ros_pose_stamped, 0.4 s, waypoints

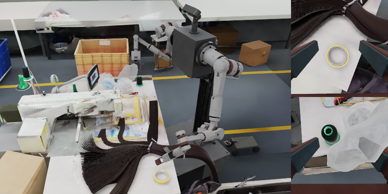R 237 -580 112, 20 41 -89, 90 -45 -1, 78. L 557 492 125, 5 -57 -82, -100 -7 -1, 78. Base. Camera 1100 1369 1277, -37 -74 -56, -90 44 0
right_pose: {position: {x: 0.2368, y: -0.5798, z: 0.1121}, orientation: {x: -0.827, y: -0.511, z: -0.198, w: 0.126}}
right_gripper: {position: 0.0776}
left_pose: {position: {x: 0.5567, y: 0.4918, z: 0.1251}, orientation: {x: 0.698, y: -0.650, z: 0.223, w: 0.201}}
left_gripper: {position: 0.0778}
base: {forward: 0.0000, left: 0.0000, turn_left: 0.000}

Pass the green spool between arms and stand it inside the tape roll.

right_pose: {position: {x: 0.3610, y: -0.6288, z: 0.1908}, orientation: {x: -0.895, y: -0.325, z: -0.289, w: 0.103}}
right_gripper: {position: 0.0780}
left_pose: {position: {x: 0.5569, y: 0.4919, z: 0.1254}, orientation: {x: 0.698, y: -0.650, z: 0.223, w: 0.201}}
left_gripper: {position: 0.0781}
base: {forward: 0.0000, left: 0.0000, turn_left: 0.001}
